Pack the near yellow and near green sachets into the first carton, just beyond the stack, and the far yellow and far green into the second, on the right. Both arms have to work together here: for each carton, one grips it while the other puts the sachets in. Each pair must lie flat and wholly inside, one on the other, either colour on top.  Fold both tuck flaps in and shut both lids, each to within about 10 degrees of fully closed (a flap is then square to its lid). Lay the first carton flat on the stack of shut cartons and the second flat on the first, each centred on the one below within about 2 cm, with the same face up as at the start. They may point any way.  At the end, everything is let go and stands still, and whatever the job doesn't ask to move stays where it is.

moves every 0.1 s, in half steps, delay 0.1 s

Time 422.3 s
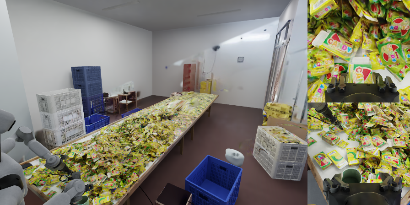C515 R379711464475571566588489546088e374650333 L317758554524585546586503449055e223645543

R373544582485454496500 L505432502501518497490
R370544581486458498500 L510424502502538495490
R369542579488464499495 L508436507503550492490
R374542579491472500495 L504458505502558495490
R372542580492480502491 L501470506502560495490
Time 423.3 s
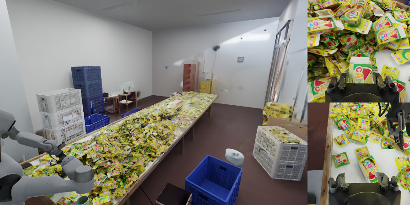C515 R318730508454582534554495584071e411649420 L322736553559580506512499401055e199633533

R396550569495490503495 L504474518504560494490e536470510
R408554559495492503500e439506624 L504474518505560496490e551474518
R416558555495490503500e430494615 L504476518505560496490
R421562557495488503500 L508474521504560494490
R454540533495496503500 L503488516503534496490
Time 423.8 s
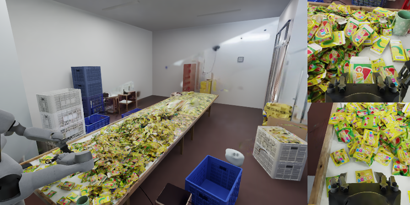C515 R295742525452584526543497590065e397648455 L324729553558577472455502411055e207628536

R482518509e484504518 L504498518503506501490
R490506498e497498504
R488504499
R488504497
R485504496
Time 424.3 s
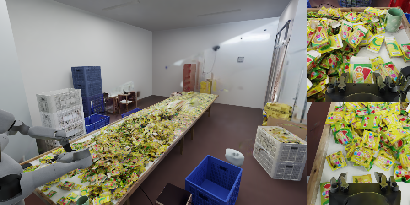C515 R292745529453585524542498591065e392648461 L324728556556577468447503415055e212628538

R489504496
R493502499
R496502500
hold
hold
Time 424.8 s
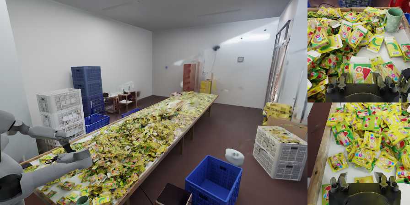C515 R291746528451584524542499591065e391649462 L324728556556577468447503415055e212628538

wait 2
R506522504500502500500
R513542505500506500500
R520556504500508500500e492500511
R518556505500508500500e487490515
R518540505
R508524503
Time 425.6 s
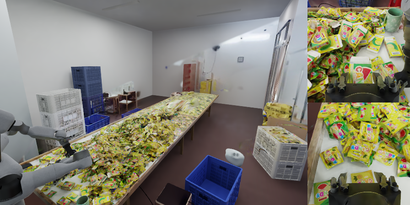C515 R293756529452584526547499588065e390650464 L324728556556577468447503415055e212628538

R502516499e488486512
R501514497e487480515
R505504502501498497460
R506498504502500499460
R505498502500500500460
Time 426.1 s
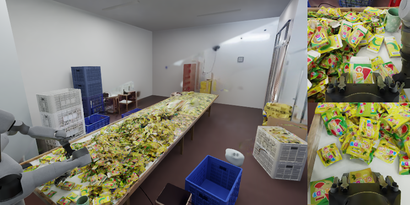C515 R293760529452584527547499588053e387648466 L324728556556577468447503415055e212628538

R504498500500500500460e495484504
R494496492500478500460e484476514
R482496484501456497460
R480498485499450498490
R482500486500450500490
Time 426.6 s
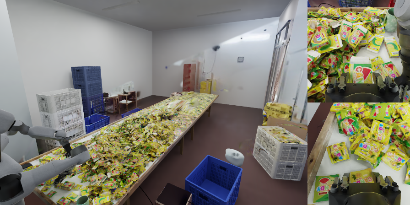C515 R290759526448584515527499596051e384645469 L324728556556577468447503415055e212628538

R486500489502452499490e476512520
R485500487502452499490e478524519
R486500493499472503514
R496504502498494501514
R504490500500516500511
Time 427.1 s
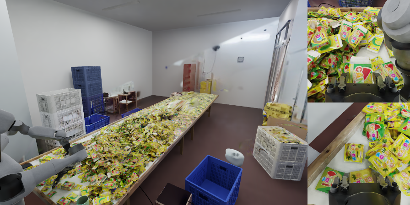C515 R287759524445584497491498600056e379647473 L324728556556577468447503415055e212628538

R504474494500532500500e548514462
R505474487498550501500e563526446
R497484484499562503500
R495496471497564504500
R495496471497566504500
